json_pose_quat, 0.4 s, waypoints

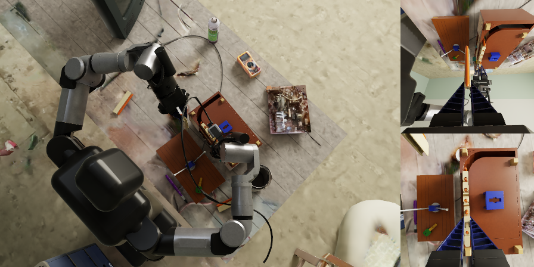R 437 -137 176, 7 41 -91, 99 -14 1, 14. L 387 18 324, -8 -55 -83, 99 -13 -1, 14. Camera 210 -256 1451, 15 16 -97, 70 -71 -1
{"right": {"position": [0.437, -0.137, 0.176], "rotation": [0.136, -0.737, -0.641, -0.163], "gripper": 0.014}, "left": {"position": [0.387, 0.018, 0.324], "rotation": [0.186, 0.718, 0.632, -0.222], "gripper": 0.014}}

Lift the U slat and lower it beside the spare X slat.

{"right": {"position": [0.437, -0.137, 0.153], "rotation": [0.137, -0.738, -0.641, -0.162], "gripper": 0.000}, "left": {"gripper": 0.000}}
